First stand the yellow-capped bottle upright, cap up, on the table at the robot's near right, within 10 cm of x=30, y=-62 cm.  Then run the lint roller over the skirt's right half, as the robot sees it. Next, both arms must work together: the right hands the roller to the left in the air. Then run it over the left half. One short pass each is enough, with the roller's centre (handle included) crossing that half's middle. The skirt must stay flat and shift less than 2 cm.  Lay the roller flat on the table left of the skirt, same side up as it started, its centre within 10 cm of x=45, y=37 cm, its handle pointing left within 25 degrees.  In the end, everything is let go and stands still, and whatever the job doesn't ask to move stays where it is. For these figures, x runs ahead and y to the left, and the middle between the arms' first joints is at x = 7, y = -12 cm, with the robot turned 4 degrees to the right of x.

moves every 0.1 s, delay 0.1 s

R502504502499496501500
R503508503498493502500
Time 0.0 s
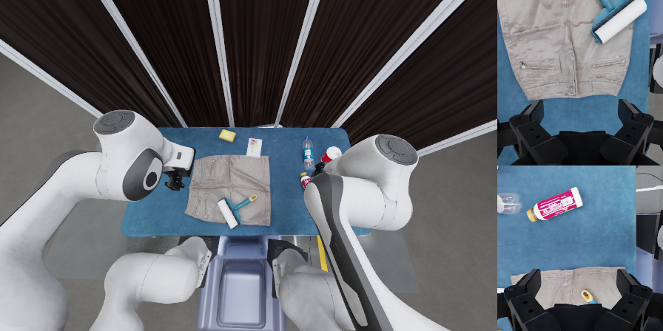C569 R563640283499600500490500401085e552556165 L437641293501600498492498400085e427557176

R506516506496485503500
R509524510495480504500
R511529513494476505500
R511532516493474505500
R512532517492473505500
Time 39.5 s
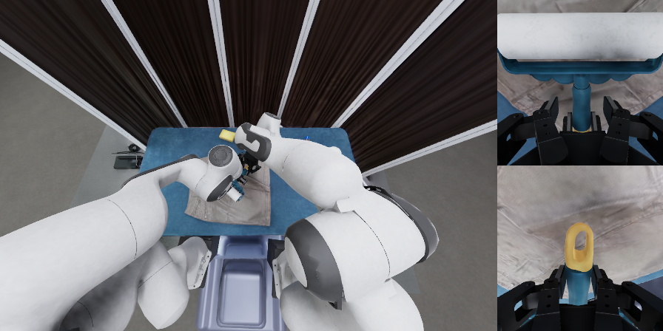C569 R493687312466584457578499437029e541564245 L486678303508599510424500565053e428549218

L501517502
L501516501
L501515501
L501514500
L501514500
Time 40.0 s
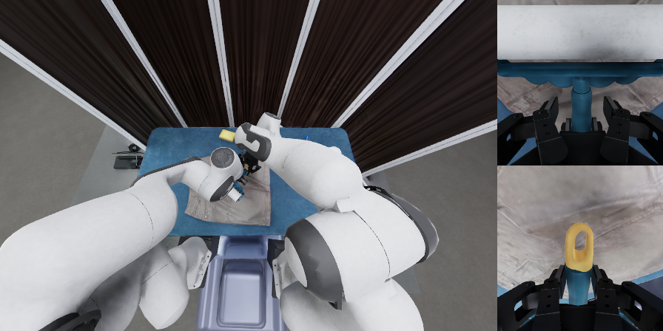C569 R493687312466584457578499437029e541564245 L486683304508599510424500565053e432549221

L501513500
L500510500
L500508500
L500505500
L500504500
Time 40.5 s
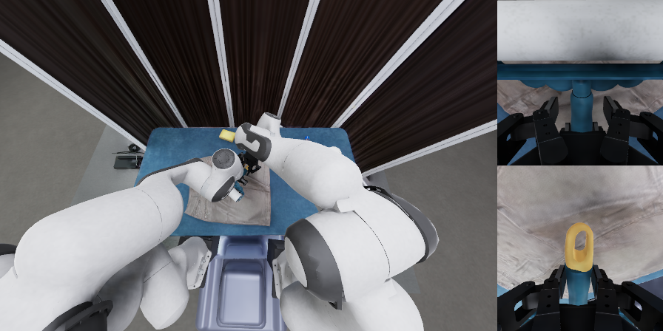C569 R493687312466584457578499437029e541564245 L486685304508599510424500565053e434550223

L500504500
L500504500
L500503499
L500503499
L500502499
hold
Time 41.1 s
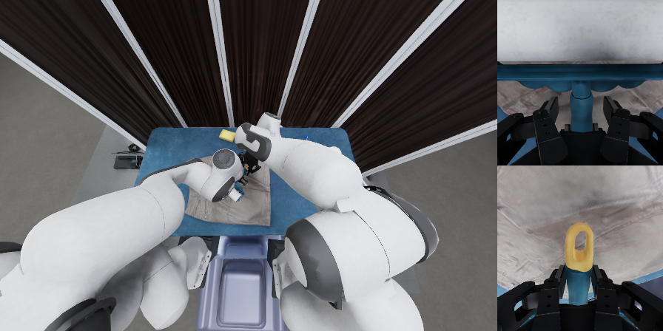C569 R493687312466584457578499437029e541564245 L486686304507599510424499565053e434550224

hold
hold
hold
L500499499501500500460
L500499499501500500460
L500499499501500500460
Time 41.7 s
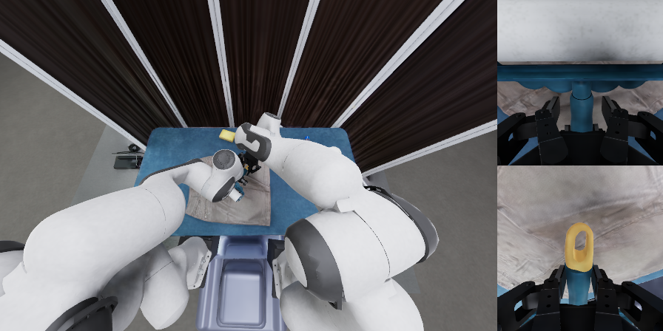C569 R493687312466584457578499437029e541564245 L486687304508599510424499565044e435550224

L500499499500500500461
L500499500500500500470
L501499499500500500475
L501499499500500500475
L501499499500500500475
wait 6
R500499500500500500526
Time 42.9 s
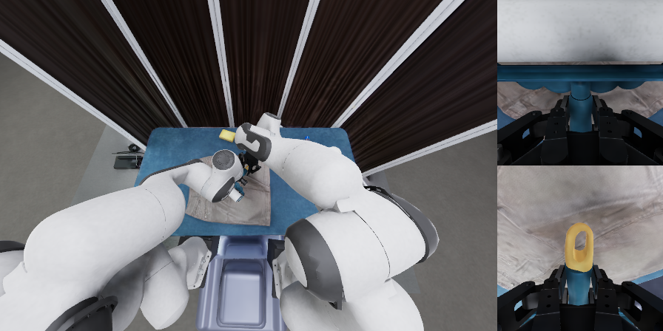C569 R493687312466584457578499437029e541564245 L486687304508599510424499565025e435550224

R500499500500500500526
R500499500500500500526
R500500499500500500518
R500502499500500500509 L497499501
R501503498 L497499502
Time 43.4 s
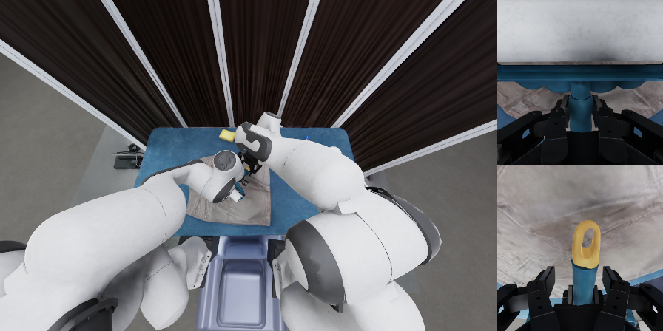C569 R493686313466584458578500437055e542564245 L487687303508599510425499566025e435550224

R501504498 L497499502
R501504498 L497499502
R500503499 L497499502
R500502500 L497499501
L498500500
hold
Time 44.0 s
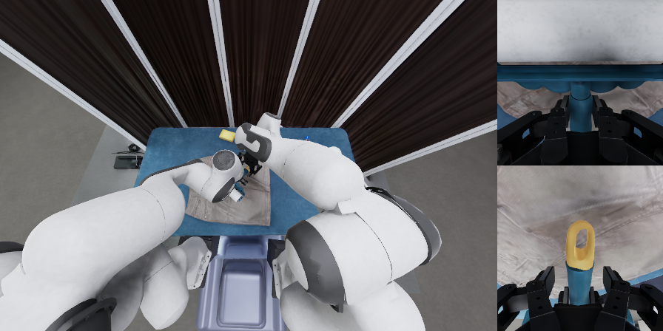C569 R493687312466584457578499437055e542564245 L487686304508599510424499565025e434550224

R504492506 L496501499500496502490
R508482510 L494502498501492503490
R516470514500500500530 L491503497501488504490
R523460517500499500530 L490504495501485504490
R530453516499499499526 L489505494501483504490
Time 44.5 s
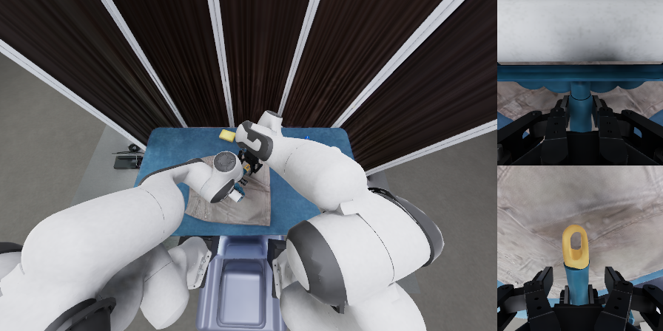C569 R494685314465584459577501437059e542563244 L485687303505599511420497560025e434550224

R539456508501495498517 L489505494501482504490
R546462499502492496508 L489504494502482504490
R550468491503489496500 L489504494502482504490
R538478489502490497500 L492502496502487503490
R540482484502490497500 L492503496502487503490
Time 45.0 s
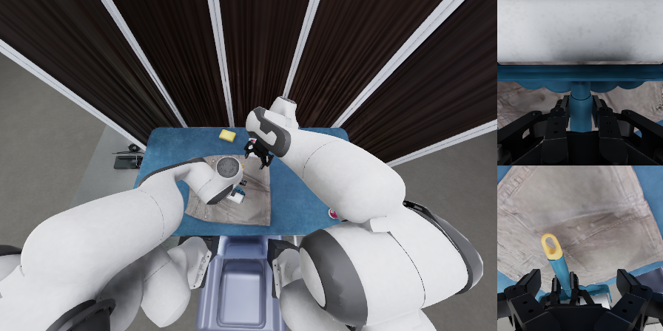C569 R506671318467586461579502439085e546560239 L481689301497599514409492540025e434550223

R543484480503489496500 L492503496502486503490
R550483477503488496500 L490504495503483504490
R541484479502490497500 L493503496502487503490
R543482479503490497500 L493503496503487503490
R545481478503489497500 L492503496503486503490
